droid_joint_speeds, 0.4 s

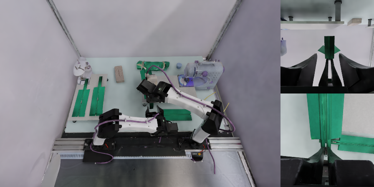R joints 57 94 88 -62 27 45, 234 -32 197, 58 6 -82, 12 -99 2, 8. L joints -86 114 87 -66 -51 87, 183 -42 160, 78 9 -62, -12 99 0, 54. Camera -183 19 958, 51 2 -86, 0 -100 -2

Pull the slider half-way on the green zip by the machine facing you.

[0.00, 0.00, 0.00, 0.00, 0.00, 0.00, 0.98, 0.07, -0.01, -0.06, 0.13, 0.00, 0.11, 0.38]
